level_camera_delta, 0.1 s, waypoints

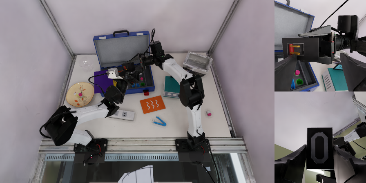R -63 696 574, -97 23 -7, 23 79 -56, 46. L -57 677 525, 24 -23 94, 82 -48 -33, 84. Camera 962, -2 86 50, 100 3 0

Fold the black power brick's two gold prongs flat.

R500503502500499498454 L472500497503505496499
